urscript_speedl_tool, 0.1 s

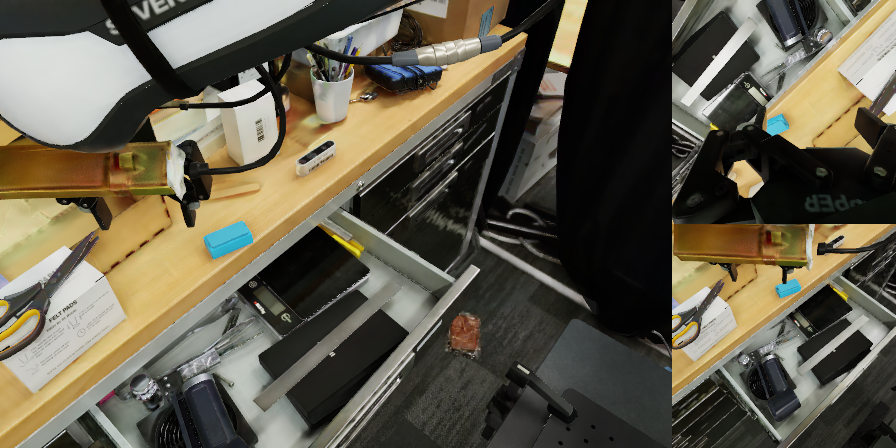R -202 416 392, 1 100 5, -100 1 -3, 84. Camera 935, 0 73 69, 100 0 0

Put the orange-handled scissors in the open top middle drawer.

speedl(in_tool([0.086, 0.219, -0.002, -0.07, 0.10, 0.71]), a=5)
rq_move(0)
